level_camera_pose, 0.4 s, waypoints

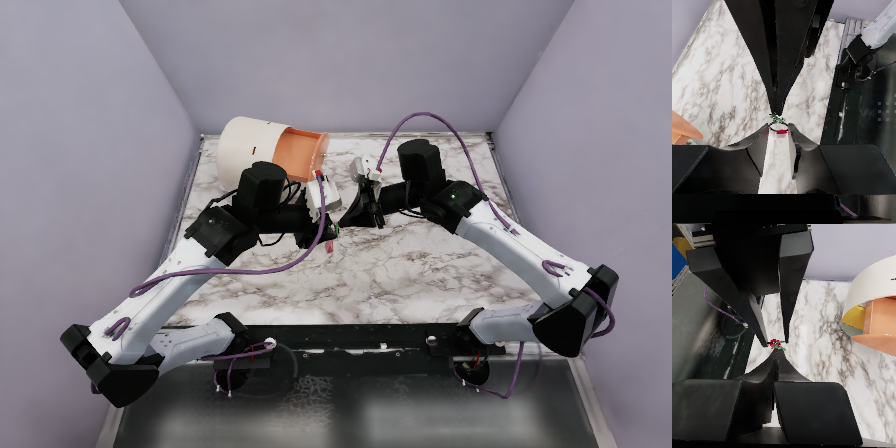R 17 554 322, -95 28 -12, -12 3 99, 2. L -12 563 311, 85 45 27, 29 1 -96, 30. Camera 852, 0 87 49, 100 0 0
R504638330405528488488503599002 L497641328585545527529501404030

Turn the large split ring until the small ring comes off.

R504639330405528488488503599000 L497640329585547524541468415015
